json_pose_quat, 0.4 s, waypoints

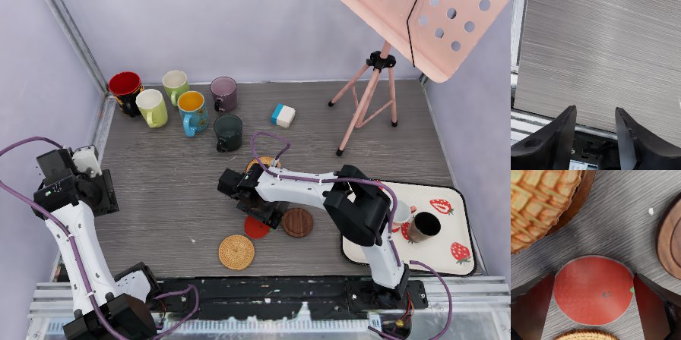R 219 9 16, 31 -19 -93, -53 -85 0, 74. L 179 391 176, 48 13 -87, 27 -96 1, 38. Camera -172 10 951, 50 2 -86, -1 -100 -2
{"right": {"position": [0.219, 0.009, 0.016], "rotation": [0.052, 0.945, -0.269, 0.179], "gripper": 0.074}, "left": {"position": [0.179, 0.391, 0.176], "rotation": [0.033, -0.957, -0.134, -0.255], "gripper": 0.038}}

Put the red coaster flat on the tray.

{"right": {"position": [0.217, 0.008, 0.034], "rotation": [0.053, 0.946, -0.269, 0.171], "gripper": 0.068}, "left": {"rotation": [0.033, -0.957, -0.133, -0.255]}}
